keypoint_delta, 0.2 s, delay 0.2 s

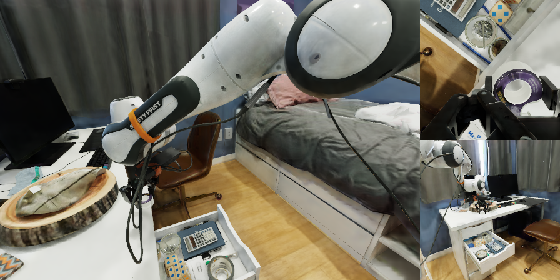R -226 421 477, 1 100 1, -47 1 -88, 52. Camera 478, -1 39 92, 100 2 0

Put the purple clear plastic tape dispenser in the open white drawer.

R502499499479501461517499532
